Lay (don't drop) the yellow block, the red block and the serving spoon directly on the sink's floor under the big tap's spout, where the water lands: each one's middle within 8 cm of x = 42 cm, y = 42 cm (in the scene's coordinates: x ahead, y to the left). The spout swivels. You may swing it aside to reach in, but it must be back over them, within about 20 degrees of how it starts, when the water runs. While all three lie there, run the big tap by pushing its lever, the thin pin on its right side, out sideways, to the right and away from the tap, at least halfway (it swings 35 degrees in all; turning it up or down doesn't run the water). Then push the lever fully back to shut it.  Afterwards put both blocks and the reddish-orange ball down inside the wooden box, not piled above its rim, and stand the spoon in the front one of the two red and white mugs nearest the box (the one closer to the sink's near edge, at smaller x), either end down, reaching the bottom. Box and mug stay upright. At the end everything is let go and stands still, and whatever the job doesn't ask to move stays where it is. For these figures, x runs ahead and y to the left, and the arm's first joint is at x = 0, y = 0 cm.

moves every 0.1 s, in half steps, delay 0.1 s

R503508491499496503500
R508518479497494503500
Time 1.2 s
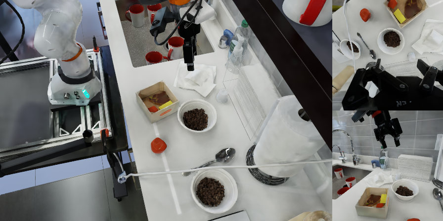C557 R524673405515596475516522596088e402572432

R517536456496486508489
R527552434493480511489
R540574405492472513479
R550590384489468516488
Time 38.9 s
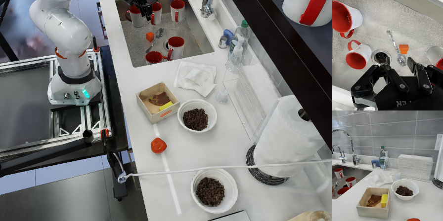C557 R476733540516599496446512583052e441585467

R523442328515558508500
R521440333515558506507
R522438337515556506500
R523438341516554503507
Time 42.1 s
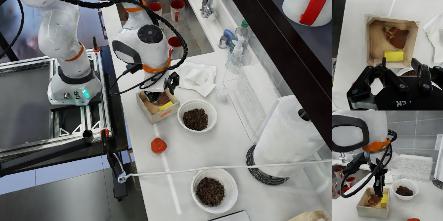C557 R501720404510599507581488557065e419572424

hold
hold
R499498503
R497496505
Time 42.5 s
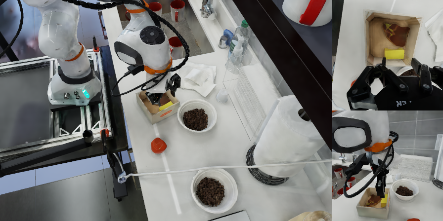C557 R502721403509599506581489557065e422572424

R497496503
R497496503
R497496503
R497498503
R497498503
R497498503
R497514505
R496530506
R496542506
R496552499
R498554494
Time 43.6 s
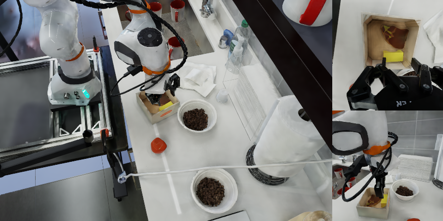C557 R501724406511599509581486556065e425572424

R501554491495498504500
R505548490495498504500
R509542489495498504500
R511530488495498504500
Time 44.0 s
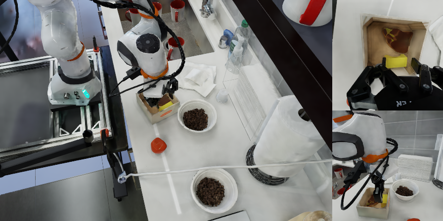C557 R500730406511599509581486556065e432573426

R511522490495498504500
R512516492
R511512494
R511510496
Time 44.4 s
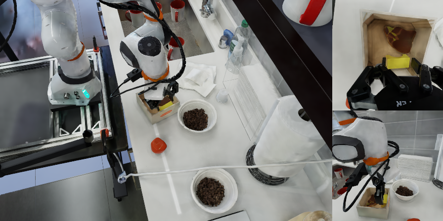C557 R500731405510599508581487557065e436574427

R509510497
R508510497
R505508496
R503506497
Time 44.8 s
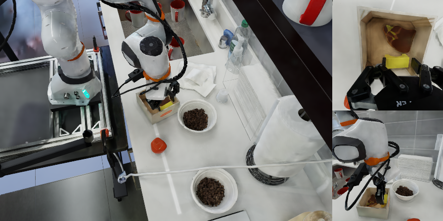C557 R501732405510599507581488557065e437575428

hold
hold
hold
R498496501
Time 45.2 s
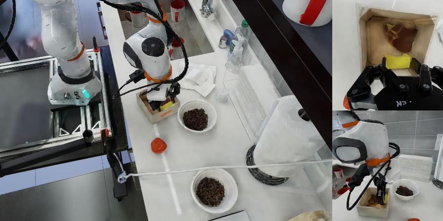C557 R502733404509599506581489557065e439575428

R498496501
R498496501
R498496501
R498496501
R498496501
R498496501
R501500502
R501504502
R501508502
R501512502
R500518500
R501522497
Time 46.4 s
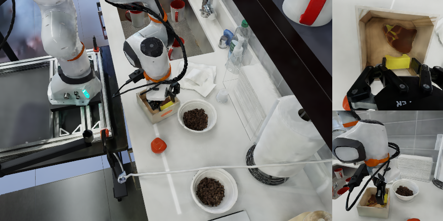C557 R502733405511599507581487557065e439575429

R501520496
R502518493
R504514492
R504512492
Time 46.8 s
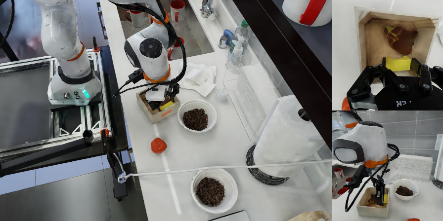C557 R501734406511599507581487557065e441576429

R504512492
R502512493
R502510493
R503508495
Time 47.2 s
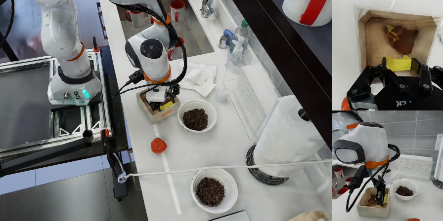C557 R501735405510599507581488557065e442576429

R501504497
hold
hold
hold
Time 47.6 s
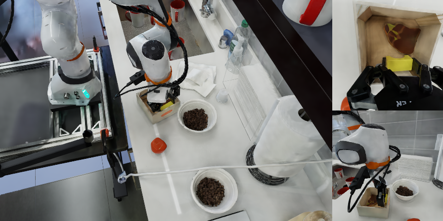C557 R502736405509599506581489558065e444577430

hold
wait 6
R501498502502500499460
R501498502502500499460
R501498502502500499460
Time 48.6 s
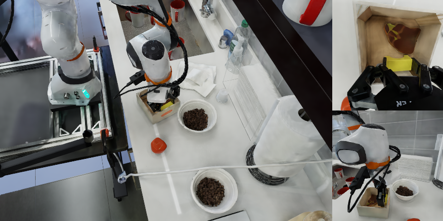C557 R502736404509599507581489557061e444577430

R501498502500498500460
R501498502500498500460
R501498502500498500460
hold
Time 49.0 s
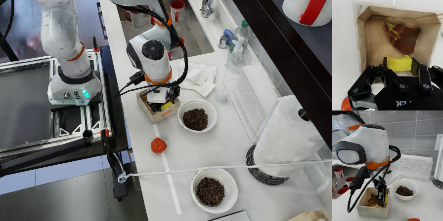C557 R502736405510599507581488558061e444577430

hold
hold
hold
hold
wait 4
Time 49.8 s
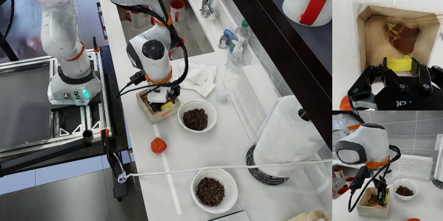C557 R502736405509599506581489558061e443577430

hold
hold
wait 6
R496484501
R495468504
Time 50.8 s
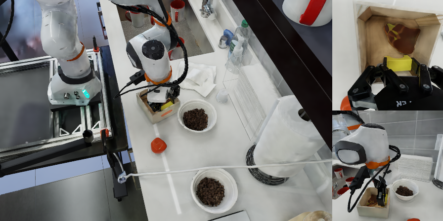C557 R502736404509599506581489558061e442576429

R494450506
R490436514
R487420519505502496490
R486410521505502496490
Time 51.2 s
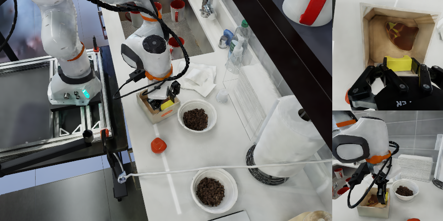C557 R501729404508600504580491559061e431574426

R486390528505500496490
R489376535
R485404583504492499490
R481438626503484501490
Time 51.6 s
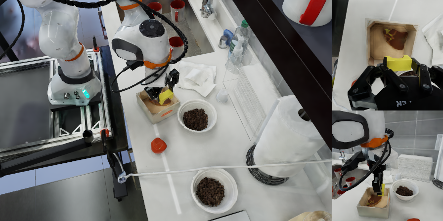C557 R500714409509599507580489559061e412572423

R475476660501478504490
R474500675500476506490
R476512681500476506490
R478516680501476508490
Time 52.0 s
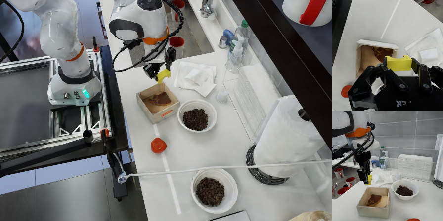C557 R496711433506600507572491569061e402572425

R481520679502476506490
R485524678504476505490
R488534679503476503490
R494542679503476501490
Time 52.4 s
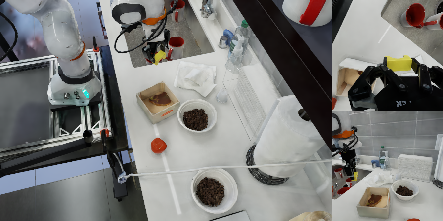C557 R492713459504600508562491578061e405572427

R499550682504478499490
R500558683505478496490
R500568683505478496490
R498574684506478494490
